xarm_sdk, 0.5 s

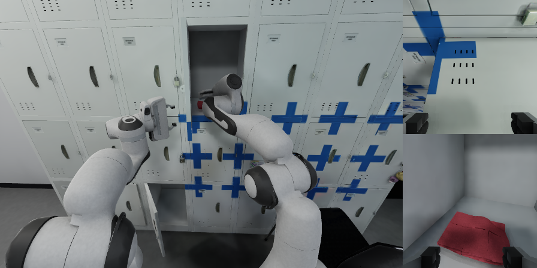R 700 -65 753, 85 29 -44, 33 -94 2, 59. L 487 128 713, 57 -82 0, 0 0 100, 78. Camera -294 -50 1015, 89 5 -45, 5 -100 -1
right.set_servo_cartesian([699.9, -65.2, 752.8, 177.0, -63.8, 21.9])
right.set_gripper_position(643)
left.set_servo_cartesian([486.5, 127.9, 713.2, 90.0, -0.1, 35.1])
left.set_gripper_position(849)

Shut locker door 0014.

right.set_servo_cartesian([613.5, -117.6, 744.0, 180.3, -62.7, 18.4])
right.set_gripper_position(652)
left.set_servo_cartesian([486.4, 127.9, 713.2, 90.0, 0.0, 35.1])
